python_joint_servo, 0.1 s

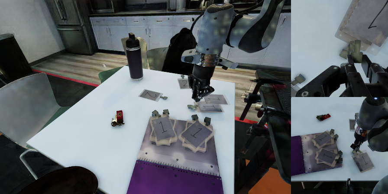R joints -30 34 19 -140 -70 169 6, 431 9 66, 5 -1 -100, -73 68 -5, 20. Camera 403 541 467, 37 -70 -61, -91 -42 -7
arm.servo_j([-0.524, 0.593, 0.335, -2.443, -1.219, 2.957, 0.110])
arm.gripper.move(0.020)

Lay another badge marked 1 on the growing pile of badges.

arm.servo_j([-0.468, 0.697, 0.261, -2.361, -1.327, 3.030, 0.165])
arm.gripper.move(0.000)
